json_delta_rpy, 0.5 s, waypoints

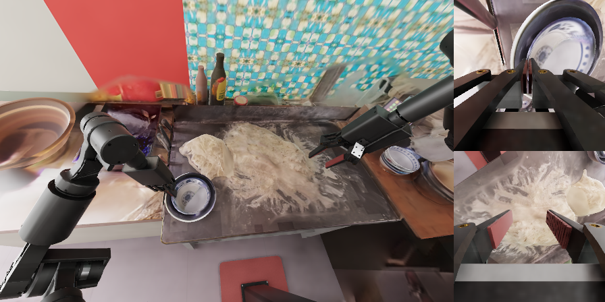R 418 -54 250, 11 20 -97, 48 84 23, 59. L 393 447 79, -3 -23 -97, -9 -97 23, 2. Camera 163 332 691, 55 -14 -82, -10 -99 10

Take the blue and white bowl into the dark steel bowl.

{"right": {"rotation": {"roll": 0.4, "pitch": -0.1, "yaw": 0.2}, "grip": 0.71}, "left": {"position": {"x": 0.5, "y": 0.7, "z": -3.0}, "rotation": {"roll": -0.4, "pitch": -0.2, "yaw": 0.5}, "grip": 0.17}}
